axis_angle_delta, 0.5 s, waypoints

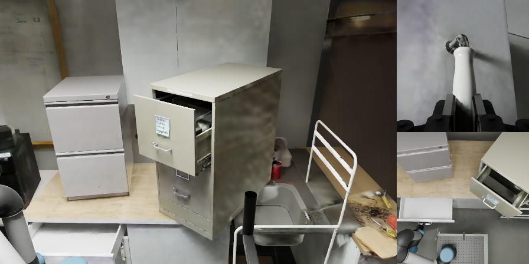R 260 265 -83, 71 -62 -34, -43 1 -90, 12. Camera -794 -475 1121, 92 0 -40, 0 -100 0

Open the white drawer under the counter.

position: -3.8 -0.1 0.3; rotation: -0.63 0.09 0.77 0.4; gripper: 0.0
